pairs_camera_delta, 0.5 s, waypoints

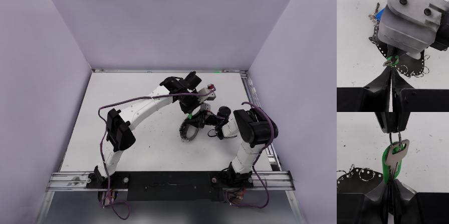R 105 48 863, -99 -11 11, 15 -84 52, 2. L 113 -4 781, 53 33 78, 24 83 -51, 3. Camera 854, 0 -52 -86

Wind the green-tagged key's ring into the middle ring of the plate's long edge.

R: position x=+0 y=+1 z=+0 rotation rx=-0.3 ry=+0.6 rz=+0.1 grip=-2 | L: position x=-10 y=-3 z=+0 rotation rx=+0.1 ry=+2.0 rz=+0.5 grip=-3
